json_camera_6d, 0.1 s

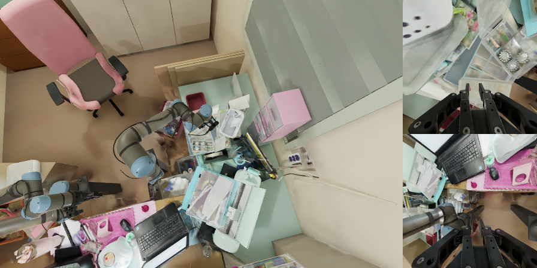R -610 366 1141, 41 18 89, -86 39 32, 22. L 27 -66 1441, 0 27 96, -70 68 -19, 27. Camera 1547, 1 -27 -96
{"right": {"position": [-0.610, 0.366, 1.141], "rotation": [0.291, 0.905, -0.311, -0.864, 0.388, 0.321], "gripper": 0.022}, "left": {"position": [0.027, -0.066, 1.441], "rotation": [0.710, 0.679, -0.187, -0.704, 0.684, -0.194], "gripper": 0.027}}

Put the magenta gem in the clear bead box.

{"right": {"position": [-0.610, 0.366, 1.141], "rotation": [0.291, 0.905, -0.311, -0.864, 0.388, 0.321], "gripper": 0.022}, "left": {"position": [0.029, -0.088, 1.449], "rotation": [0.804, 0.574, -0.155, -0.595, 0.772, -0.224], "gripper": 0.025}}
